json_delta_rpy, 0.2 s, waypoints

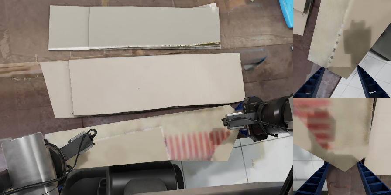R 198 -280 50, -1 1 -100, 99 12 -1, 60. L 106 276 50, 3 -3 -100, -85 -52 0, 71. Camera 159 202 845, 14 -23 -96, -4 -97 23

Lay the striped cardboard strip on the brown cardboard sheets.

{"right": {"position": {"x": 23.4, "y": 11.8, "z": 3.6}, "rotation": {"roll": 2.0, "pitch": -0.4, "yaw": 0.4}, "grip": 0.58}, "left": {"position": {"x": 31.0, "y": -10.7, "z": 3.7}, "rotation": {"roll": -2.0, "pitch": -0.9, "yaw": 0.4}, "grip": 0.67}}
